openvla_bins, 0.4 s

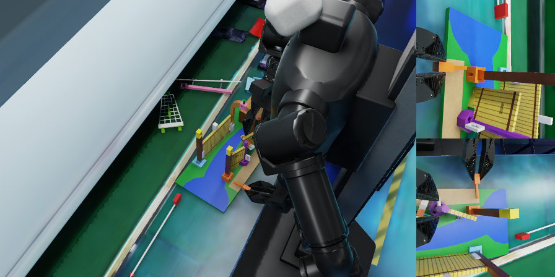R 139 -13 1343, -32 81 49, -79 -51 34, 20. L 136 171 1365, -72 -9 68, 54 -69 48, 14. Camera 1265, 0 -56 -83

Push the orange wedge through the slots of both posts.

128 128 128 128 128 128 54 132 124 132 130 130 132 0
